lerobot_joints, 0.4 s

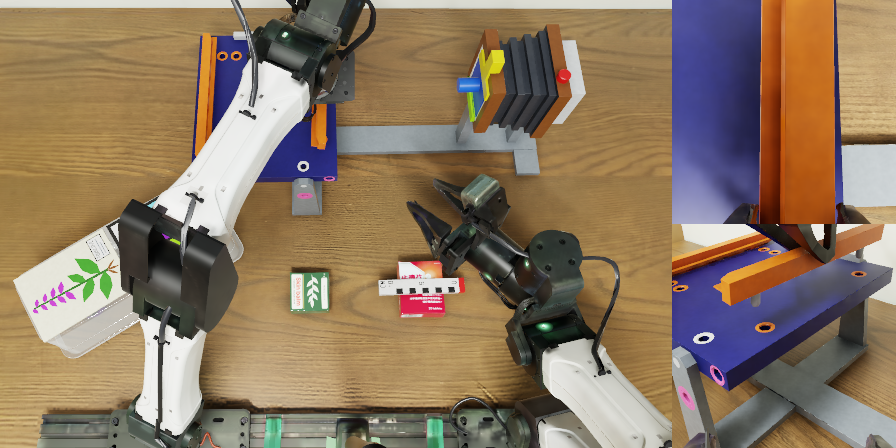R joints 13 62 15 40 -30 -3, 299 -96 197, 73 68 -12, 68 -73 -5, 43. L joints -26 122 120 -59 -10 -23, 485 50 187, 49 -2 -87, -1 -100 2, 21. Camera 22 31 890, 33 -1 -94, 0 -100 1
{"right_j1.pos": 13.4, "right_j2.pos": 62.0, "right_j3.pos": 14.6, "right_j4.pos": 39.9, "right_j5.pos": -30.0, "right_j6.pos": -2.9, "right_grip.pos": 46, "left_j1.pos": -26.1, "left_j2.pos": 122.3, "left_j3.pos": 119.9, "left_j4.pos": -59.1, "left_j5.pos": -10.3, "left_j6.pos": -22.9, "left_grip.pos": 22}

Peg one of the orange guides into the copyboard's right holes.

{"right_j1.pos": 16.3, "right_j2.pos": 66.9, "right_j3.pos": 18.4, "right_j4.pos": 43.4, "right_j5.pos": -26.5, "right_j6.pos": -4.0, "right_grip.pos": 47, "left_j1.pos": -26.6, "left_j2.pos": 122.7, "left_j3.pos": 118.8, "left_j4.pos": -58.0, "left_j5.pos": -12.5, "left_j6.pos": -24.0, "left_grip.pos": 8}
